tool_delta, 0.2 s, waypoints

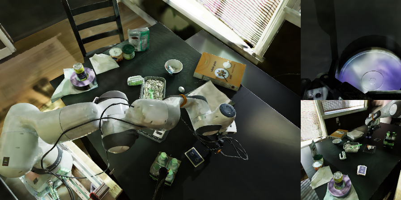R 310 1087 418, 0 100 1, -71 0 70, 88. Camera 1086, 0 85 53, 100 0 0

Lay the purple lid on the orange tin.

R498501500501501500500
